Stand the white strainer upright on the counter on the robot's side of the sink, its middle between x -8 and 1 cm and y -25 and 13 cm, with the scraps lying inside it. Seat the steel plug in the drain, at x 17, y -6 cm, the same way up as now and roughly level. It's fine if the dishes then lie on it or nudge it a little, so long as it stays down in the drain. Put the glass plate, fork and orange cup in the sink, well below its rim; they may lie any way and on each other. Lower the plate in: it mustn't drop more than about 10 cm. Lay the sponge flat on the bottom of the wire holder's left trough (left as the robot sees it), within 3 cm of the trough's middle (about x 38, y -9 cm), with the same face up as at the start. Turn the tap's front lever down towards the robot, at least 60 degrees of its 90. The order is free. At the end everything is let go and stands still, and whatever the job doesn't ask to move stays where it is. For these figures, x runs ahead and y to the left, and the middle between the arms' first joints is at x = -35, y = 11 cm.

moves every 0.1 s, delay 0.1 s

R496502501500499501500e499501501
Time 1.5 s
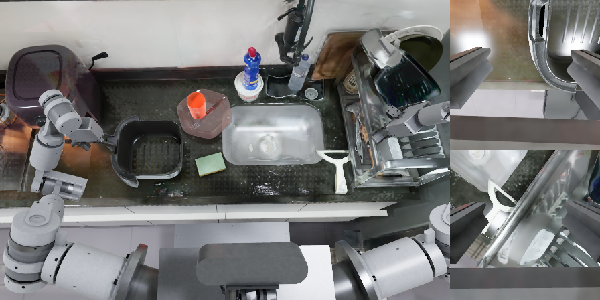C570 R627748359496596529576484563075e675723326 L393778351501600499600499501074e365747312

R485506504498497502500e497503501
R469512509497493504500e492504505
R455518513496490507500e488508506
R444524515494489508500e483510508
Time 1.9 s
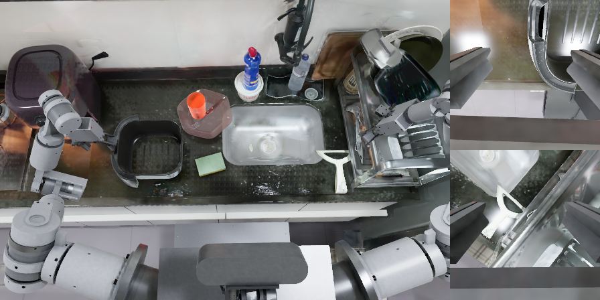C570 R617752362490596525571490569075e672724327 L394778351501600500600499501074e365747312

R435530516494488508500e479510510
R430535516495488508500e477510510
R428540515495488508500e476510511
R429545515496489507500e474509511
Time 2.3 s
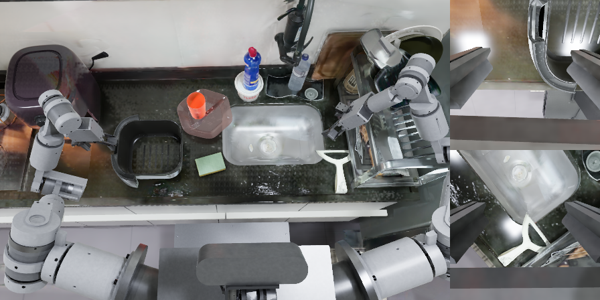C570 R588767368475596513557504582075e662728332 L393778351501600500600499501074e365747312

R432548515498490505500e474507511
R439551515500491504500e474506510
R447552515501492503500e475505509
R457551515502493501500e476503509
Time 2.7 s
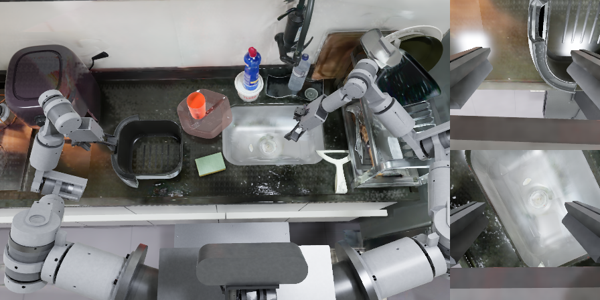C570 R560789374468594506543509590075e650731336 L393778351501600500600499501074e365747312

R466546515504494500500e478501508
R474541515505495499500e482501506
R482533514505495499500e485500505
R489523511504497499500e490500503
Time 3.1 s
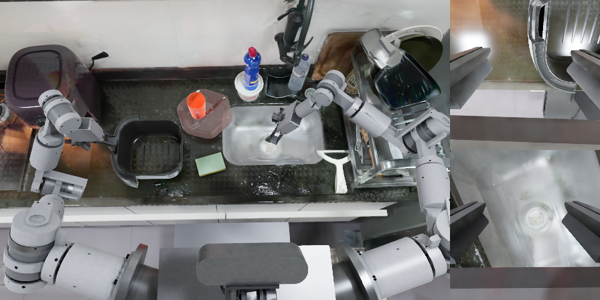C570 R546808381468594509534502594075e641732339 L393778351501600500600499501074e365747312

R494513506e494500502
R498504502e499500500
hold
hold
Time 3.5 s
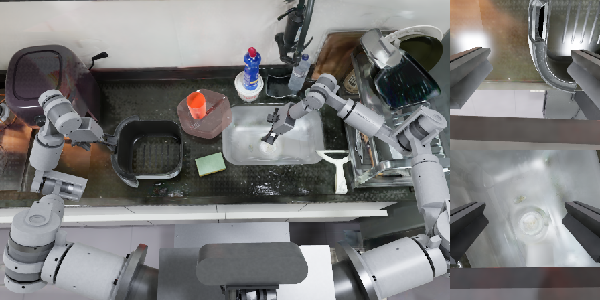C570 R544813383469594511532499595075e638732340 L393778351501600500600499501074e365747312

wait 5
R492500496500497501500e496501501
R472500486499490503500e487502502
R449499473498482506500e476503503
R432496462499477510500e468504503
R425492455499475512500e464504502
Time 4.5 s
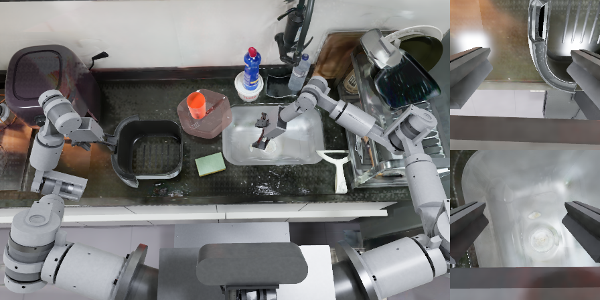C570 R528813375461592503512502599075e631733341 L393778351501600500600499501074e365747312

R427490455500476511500e461503501
R434489458501479511500e463502499
R449490466501484509500e472502498
R470493479500491506500e483501499
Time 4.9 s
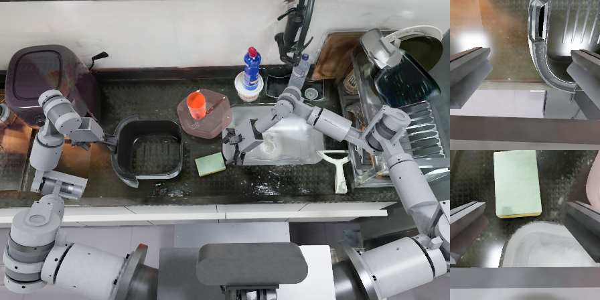C570 R499809356448584487477501597075e616734341 L393778351501600500600499501074e365747312

R489497492500497502500e494500500
hold
hold
hold
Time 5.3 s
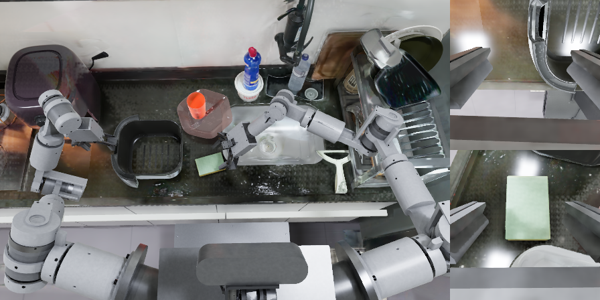C570 R494808352446582484471500596075e612735340 L393778351501600500600499501074e365747312

hold
R501512501e500505497
R503533502e498513491
R504537501e499514490
R502518499e500507495
R500503499
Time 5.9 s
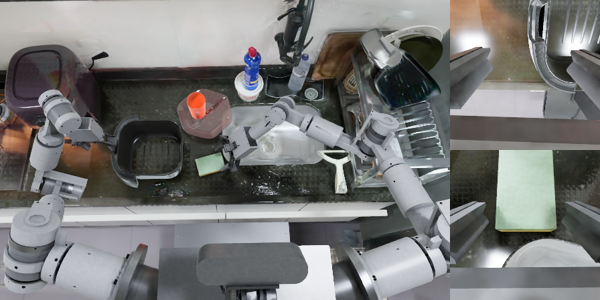C570 R496819353446583484472500596075e612738338 L393778351501600500600499501074e365747312

hold
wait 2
R498506499e499503498
R496516498e494506494
R496518498e493506494
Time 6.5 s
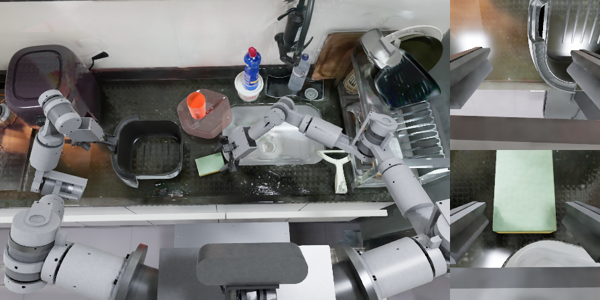C570 R495821354446583485472499596075e611739337 L393778351501600500600499501074e365747312

R498510498e497503497
R499501499
hold
hold
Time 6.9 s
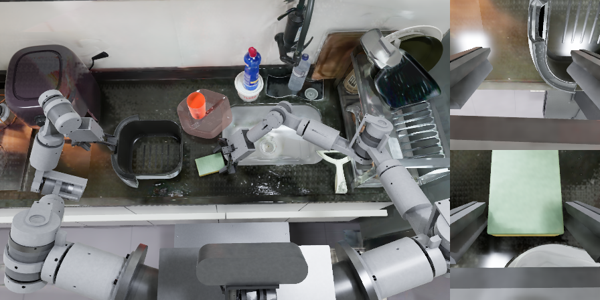C570 R494824353446583484472499596075e609740336 L393778351501600500600499501074e365747312

hold
R500501500500500500480
R500500500500500500480
R500500500500500500487
R500500500500500500494
R500500500500500500494
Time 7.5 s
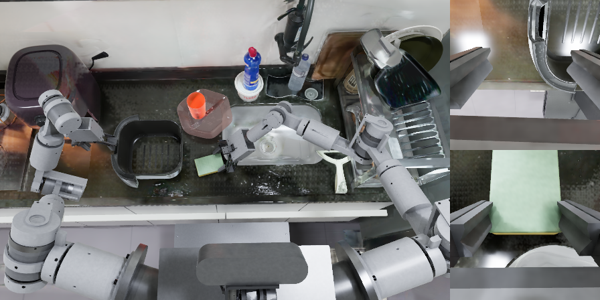C570 R494824353445582484472500596062e609740336 L393778351501600500600499501074e365747312

R500500500500500500494
R500500500500501500504
R500500500500500500490
R500501500500500500504
hold
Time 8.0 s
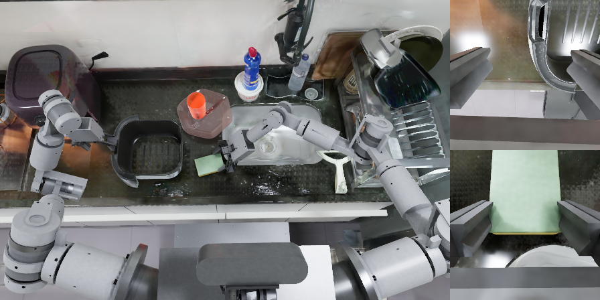C570 R494824353445582485472499596062e609740336 L393778351501600500600499501074e365747312

hold
R501499501e501500500
R504495502498502500500e504499501
R507489503496505499500e507498502
R510484505496507498500e510497503
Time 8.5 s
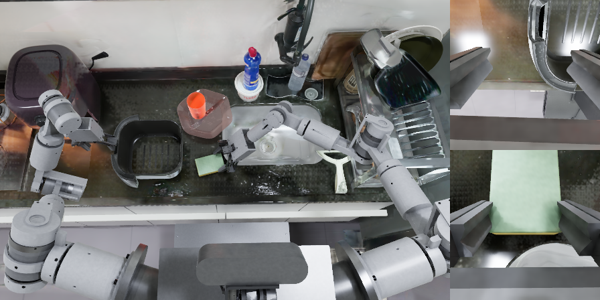C570 R494824353446582484473501596062e610740336 L393778351501600500600499501074e365747312

R513480507495509498490e514496504
R517476510494511498490e517495504
R521472513494512497504e518495504
R525470516494514497500e520494505
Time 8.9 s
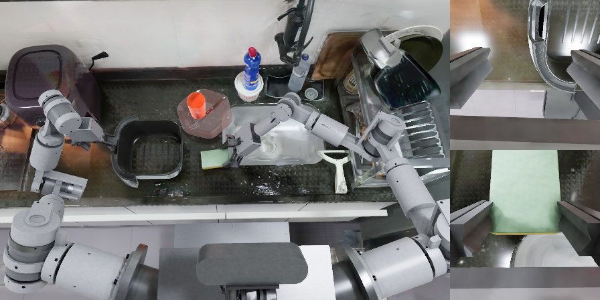C570 R501814356446583485490512599062e616738338 L393778351501600500600499501074e365747312

R528468519495516496500e522493505
R531466521495517496500e522492504
R533465523496517496500e523492504
R536466525497518496500e523491503
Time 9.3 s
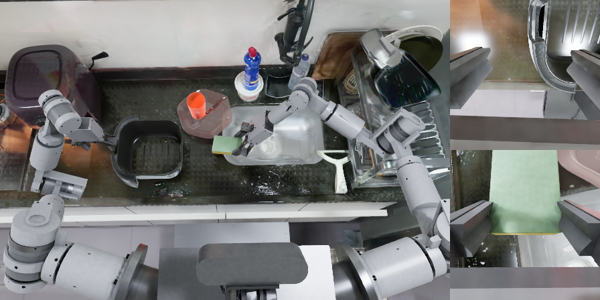C570 R511801363448585489513520597062e624736339 L393778351501600500600499501074e365747312

R538465525498519497500e524491502
R539466525499520497500e524491501
R538469524500519497500e521491501
R537471523500518498500e519492501
